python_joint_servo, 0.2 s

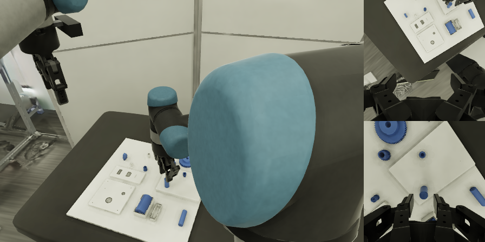R joints -151 -72 110 -129 -90 77, 406 136 86, 1 1 -100, -73 -68 -1, 33. L joints -183 -112 100 -77 -90 38, 327 369 403, -1 0 -100, -65 -76 0, 85. Camera -123 -12 700, 79 14 -60, 18 -98 0
right.servo_j([-2.629, -1.249, 1.924, -2.255, -1.568, 1.335])
right.gripper.move(0.033)
left.servo_j([-3.193, -1.958, 1.741, -1.346, -1.569, 0.662])
left.gripper.move(0.085)

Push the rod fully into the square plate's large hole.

right.servo_j([-2.632, -1.241, 1.922, -2.251, -1.565, 1.324])
